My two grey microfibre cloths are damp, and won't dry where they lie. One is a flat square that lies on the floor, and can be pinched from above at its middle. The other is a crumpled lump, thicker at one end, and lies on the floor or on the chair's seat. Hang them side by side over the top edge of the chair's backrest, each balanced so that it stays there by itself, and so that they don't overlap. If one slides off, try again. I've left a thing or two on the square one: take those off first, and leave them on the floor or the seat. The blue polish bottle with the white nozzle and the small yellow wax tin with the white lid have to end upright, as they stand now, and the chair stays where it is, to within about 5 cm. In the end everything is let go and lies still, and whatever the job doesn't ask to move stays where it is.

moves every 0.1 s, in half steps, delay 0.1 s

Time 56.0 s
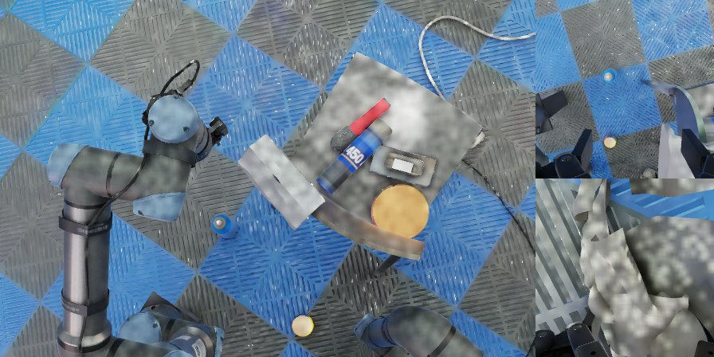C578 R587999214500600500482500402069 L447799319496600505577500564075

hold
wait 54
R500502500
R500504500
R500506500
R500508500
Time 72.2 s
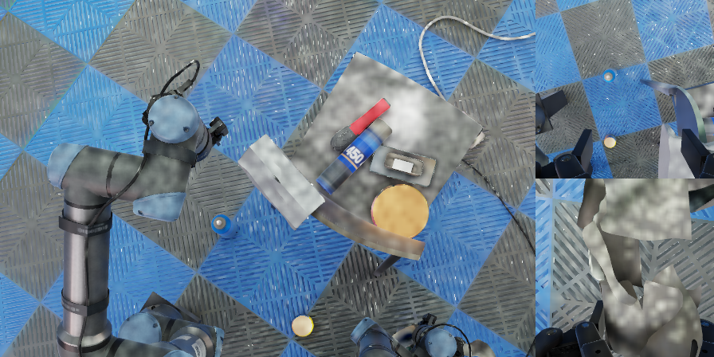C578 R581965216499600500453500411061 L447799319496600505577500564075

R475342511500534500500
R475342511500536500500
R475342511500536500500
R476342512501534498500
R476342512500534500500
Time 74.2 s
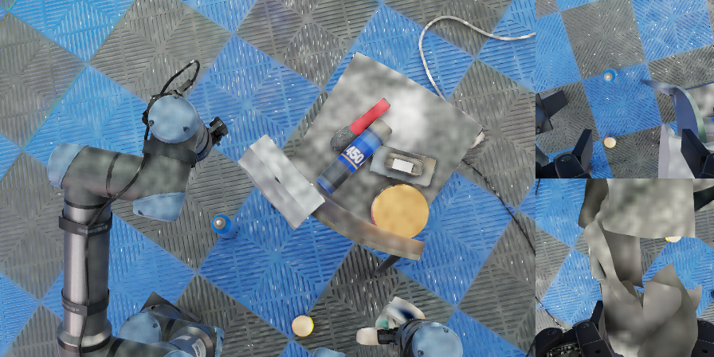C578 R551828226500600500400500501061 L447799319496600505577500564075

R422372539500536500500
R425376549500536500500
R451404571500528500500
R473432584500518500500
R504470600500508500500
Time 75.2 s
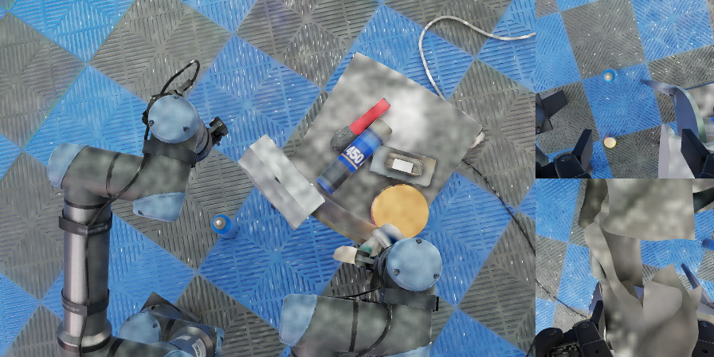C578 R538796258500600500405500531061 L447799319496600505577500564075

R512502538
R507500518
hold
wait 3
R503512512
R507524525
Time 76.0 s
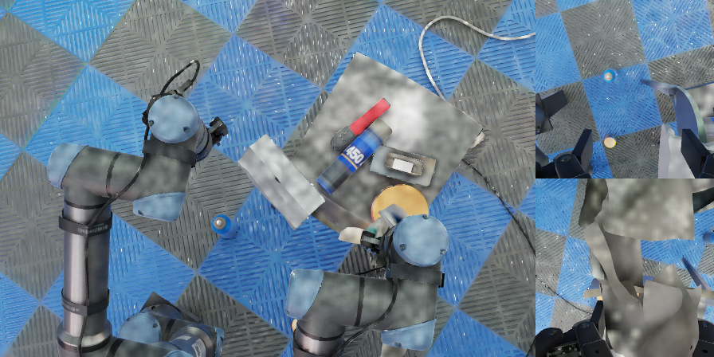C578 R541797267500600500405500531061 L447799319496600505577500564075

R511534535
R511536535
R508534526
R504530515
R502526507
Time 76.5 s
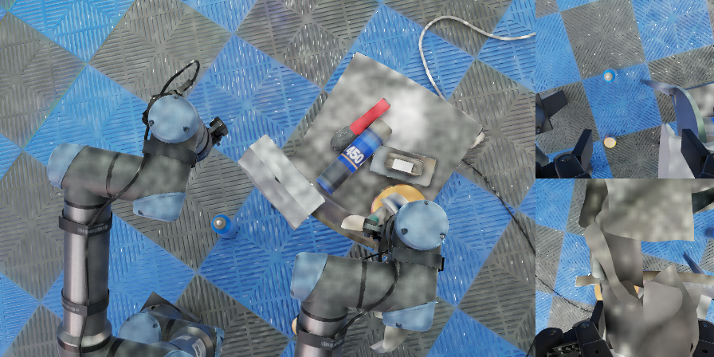C578 R543804274500600500405500531061 L447799319496600505577500564075

R502526501
R501526498
R500526497
R500514500
R500506500
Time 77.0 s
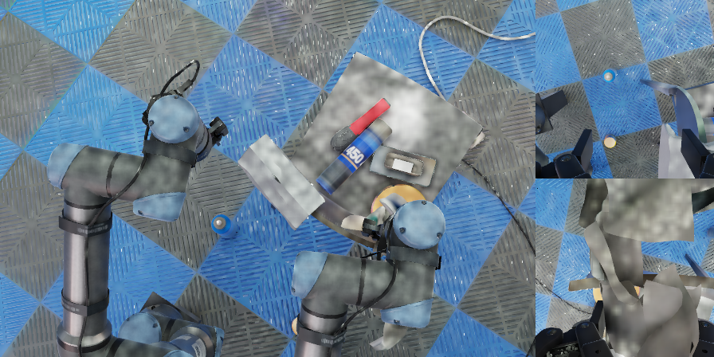C578 R543810274500600500405500531061 L447799319496600505577500564075

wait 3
R500502500
R500504500
R500506500
R500506500
R500506500
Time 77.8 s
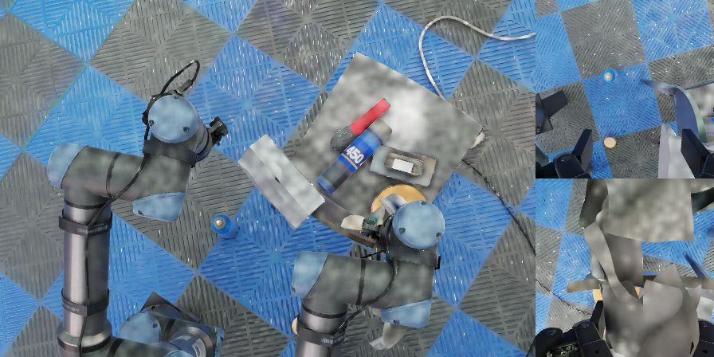C578 R543811274500600500405500531061 L447799319496600505577500564075

R500506500
R500504500
R500504500
hold
R500504497
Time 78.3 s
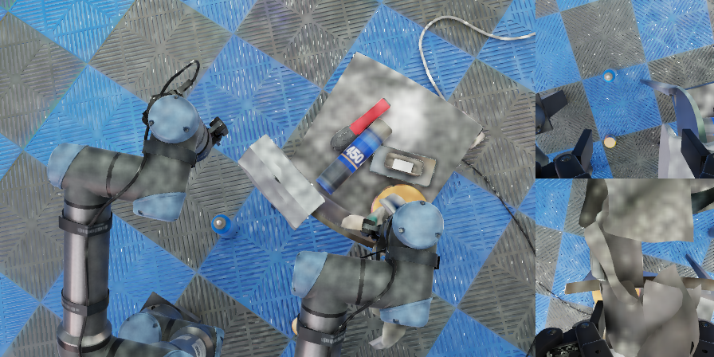C578 R543812274500600500405500531061 L447799319496600505577500564075

R500504497
R500506500
R500504500
R500506500
R500506500
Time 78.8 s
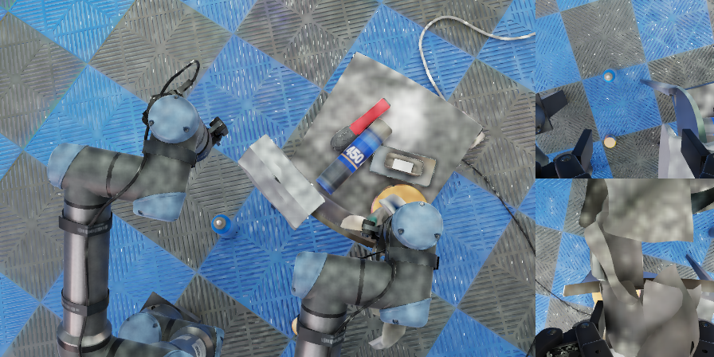C578 R543813274500600500405500531061 L447799319496600505577500564075

R500506500
R500504500
hold
R500504500
R500504500
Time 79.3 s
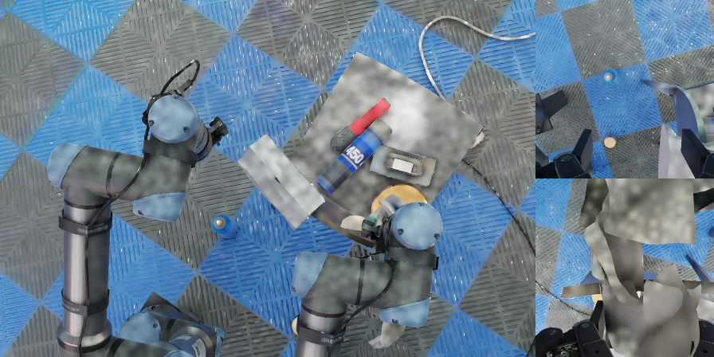C578 R543814274500600500405500531061 L447799319496600505577500564075

R500506500
R500500500
hold
hold
hold
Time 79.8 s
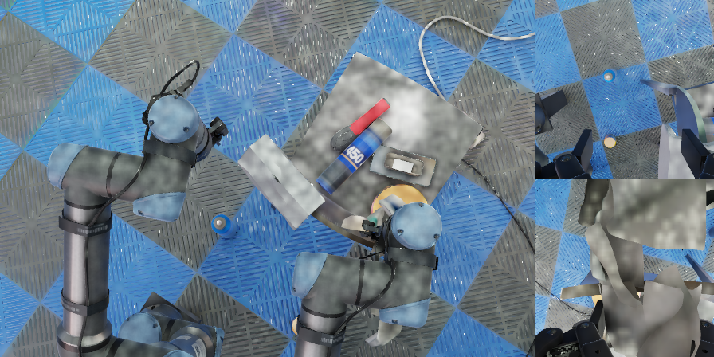C578 R543814274500600500405500531061 L447799319496600505577500564075

hold
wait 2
R500502500500500500505
R500500500500500500505
R500500500500500500505
hold
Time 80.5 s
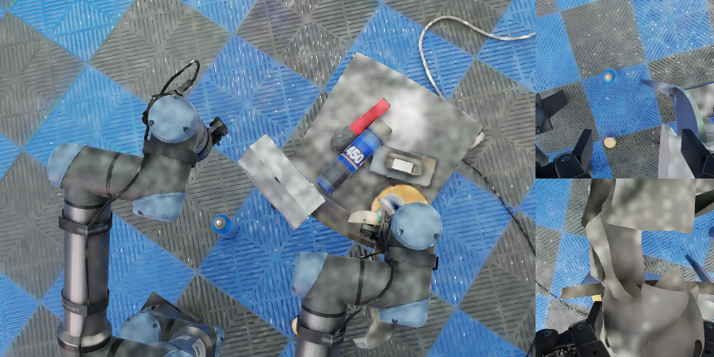C578 R543815274500600500405500531065 L447799319496600505577500564075

hold
hold
hold
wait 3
R500500500500500500505
R500500500500500500505
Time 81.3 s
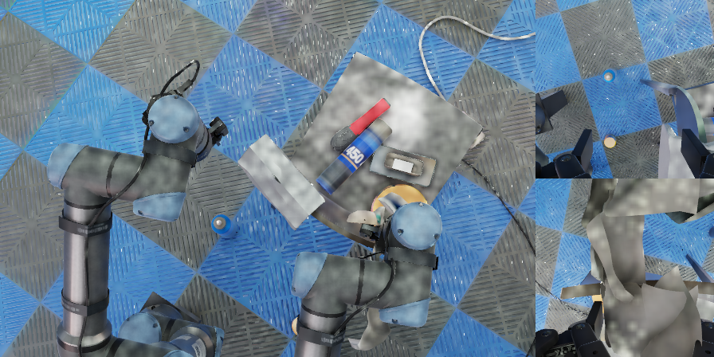C578 R543814274500600500405500531065 L447799319496600505577500564075

R500500500500500500505
hold
hold
hold
hold
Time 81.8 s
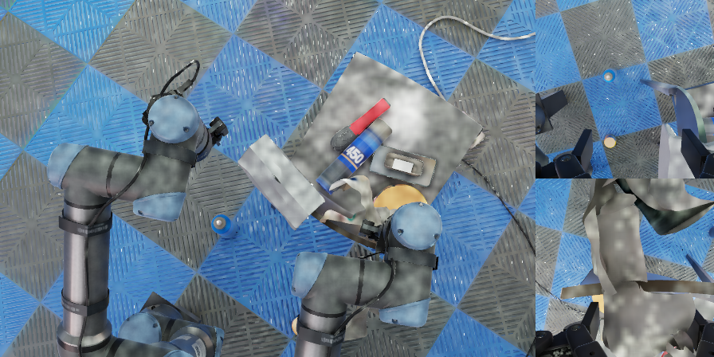C578 R543814274500600500405500531071 L447799319496600505577500564075

hold
hold
hold
hold
hold
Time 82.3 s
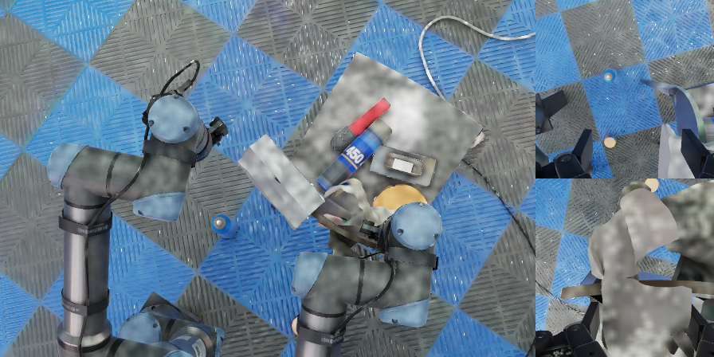C578 R543814274500600500405500531071 L447799319496600505577500564075

hold
hold
hold
hold
hold
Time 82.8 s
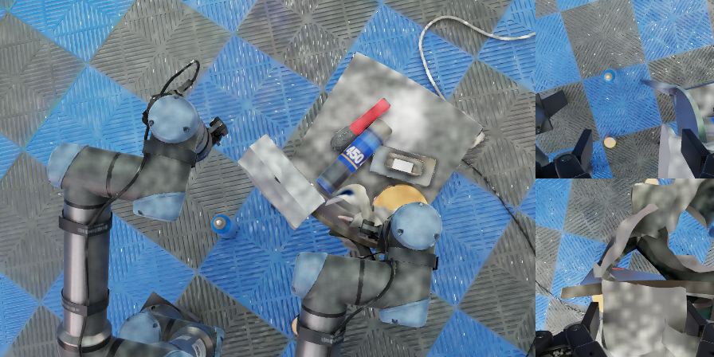C578 R543814274500600500405500531071 L447799319496600505577500564075

hold
hold
hold
hold
hold
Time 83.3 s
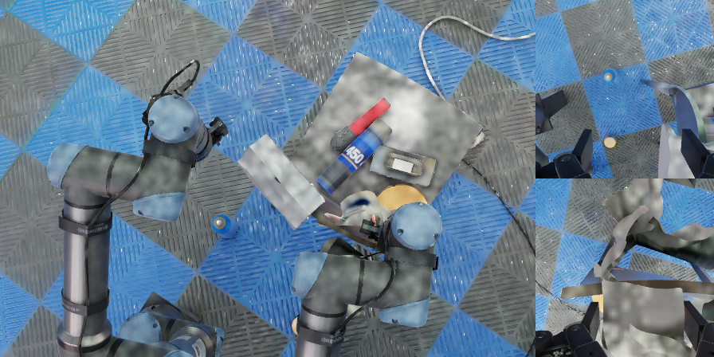C578 R543814274500600500405500531071 L447799319496600505577500564075

hold
hold
hold
hold
hold
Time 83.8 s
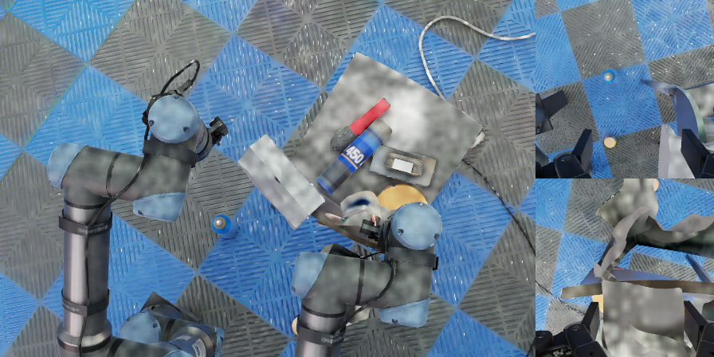C578 R543814274500600500405500531071 L447799319496600505577500564075

hold
hold
hold
hold
hold
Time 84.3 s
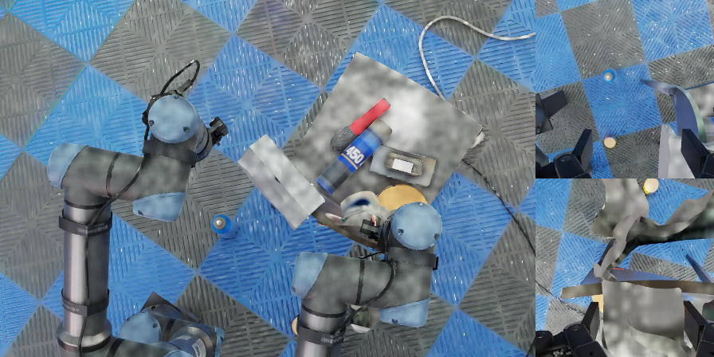C578 R543814274500600500405500531071 L447799319496600505577500564075

hold
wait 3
R500500500500500500506
R500500500500500500506
R500500500500500500505
hold
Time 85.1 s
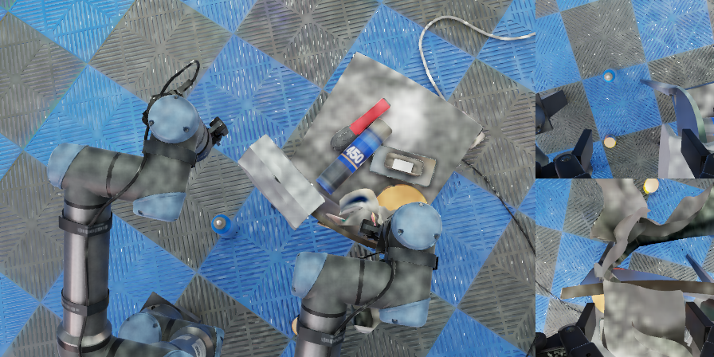C578 R543814274500600500405500531077 L447799319496600505577500564075

hold
hold
hold
hold
hold
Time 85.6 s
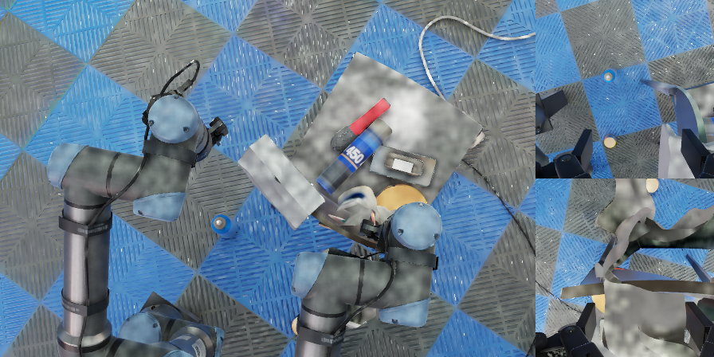C578 R543814274500600500405500531076 L447799319496600505577500564075

hold
R500500500500500500506
R500500500500500500506
R500500500500500500505
hold
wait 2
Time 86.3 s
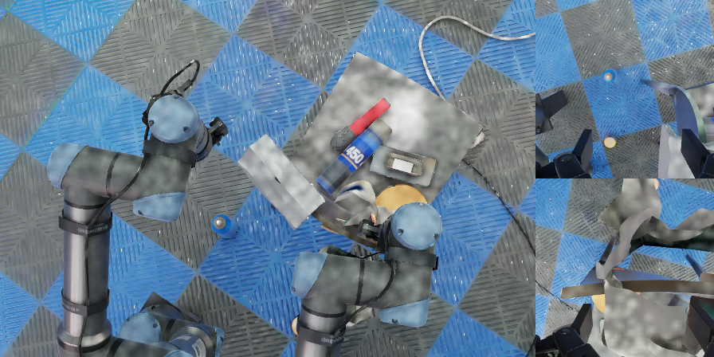C578 R543814274500600500405500531082 L447799319496600505577500564075

hold
hold
hold
hold
R500500500500500500506
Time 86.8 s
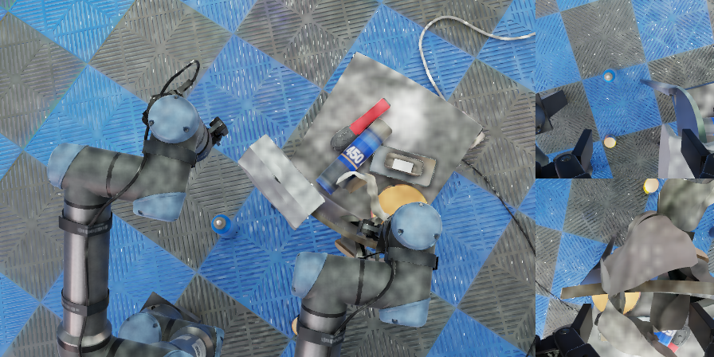C578 R543814274500600500405500531082 L447799319496600505577500564075

R500500500500500500506
R500500500500500500505
hold
hold
hold
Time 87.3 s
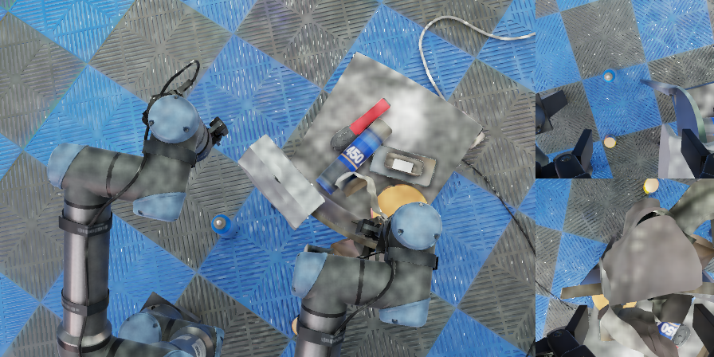C578 R543814274500600500405500531087 L447799319496600505577500564075

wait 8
R500484500
R500468500
R500450500
R500446500
R500430483
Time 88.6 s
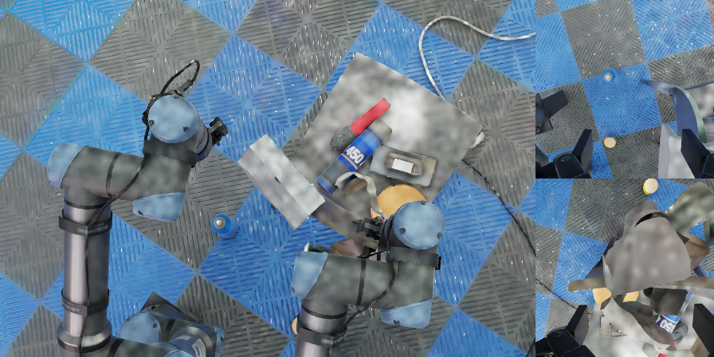C578 R543808274500600500405500531087 L447799319496600505577500564075

R502422464
R504444414
R504478379
R505500350
R506500353
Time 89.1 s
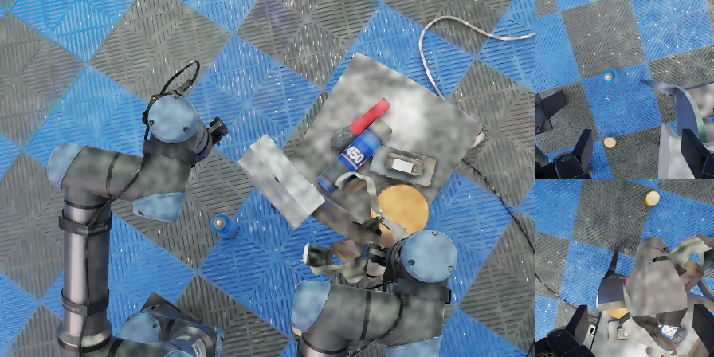C578 R543797258500600500405500531087 L447799319496600505577500564075

R505500365
R504502376
R503500408
R503500431
R502500467
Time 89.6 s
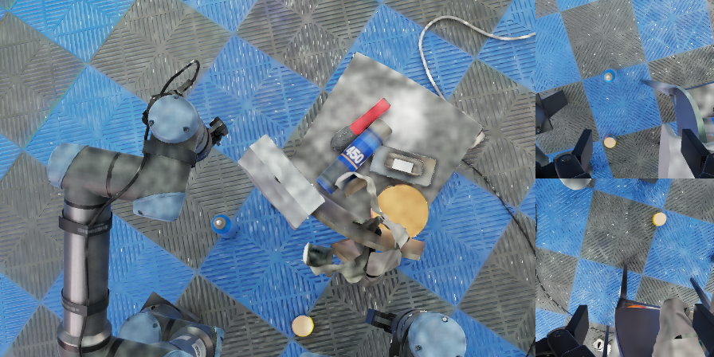C578 R544797232500600500405500531087 L447799319496600505577500564075

R501502486
hold
hold
hold
hold
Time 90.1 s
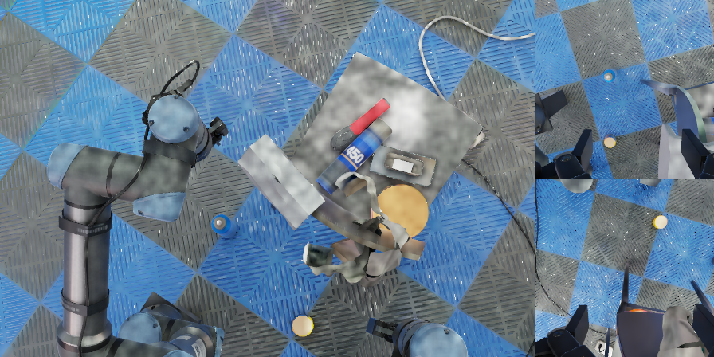C578 R545797228500600500405500531087 L447799319496600505577500564075

hold
hold
hold
hold
hold
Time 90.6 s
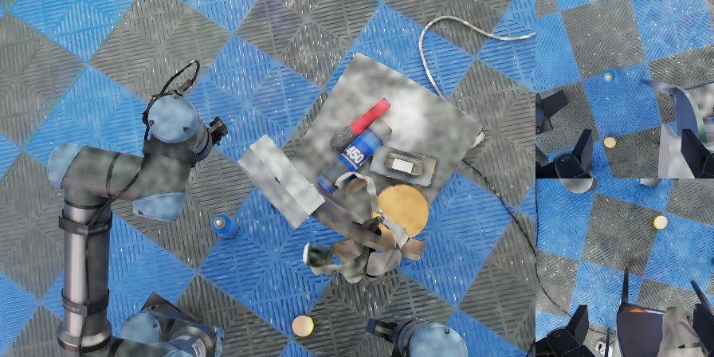C578 R544797228500600500405500531087 L447799319496600505577500564075

hold
hold
hold
hold
hold
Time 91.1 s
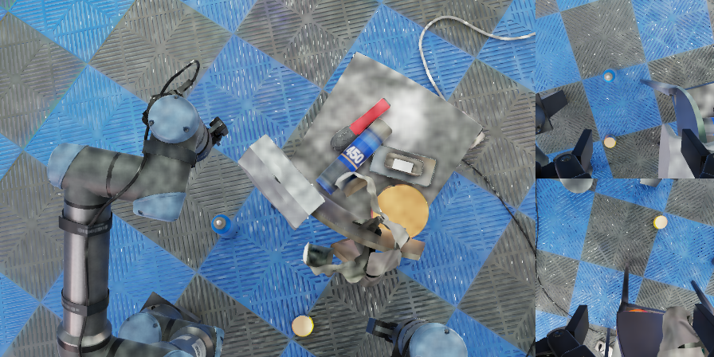C578 R544797228500600500405500531087 L447799319496600505577500564075

done
